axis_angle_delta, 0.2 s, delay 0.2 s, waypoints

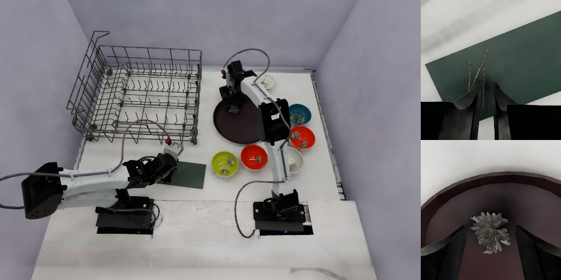R 488 -127 29, 31 12 -94, 38 -92 0, 64. L 149 129 35, 60 -31 -74, -44 -90 2, 13. Camera -199 -21 976, 47 0 -88, 4 -100 2

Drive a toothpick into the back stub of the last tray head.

right position: -0.4 -0.2 -1.0; rotation: -0.27 0.96 0.05 1.8; gripper: 6.4
left position: -0.4 0.8 -1.6; rotation: 0.89 0.23 -0.39 2.8; gripper: 1.3
